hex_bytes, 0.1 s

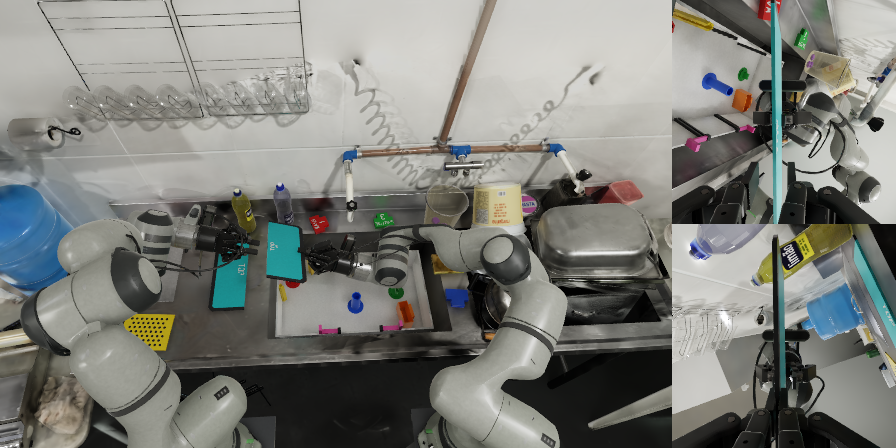R -110 1105 647, -95 -28 13, -30 86 -41, 5. L -248 1046 629, 94 33 -1, 30 -86 41, 29. Camera 1250, 0 83 56, 100 0 0

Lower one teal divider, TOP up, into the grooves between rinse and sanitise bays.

800800800800800800FF1802804811800800800A97
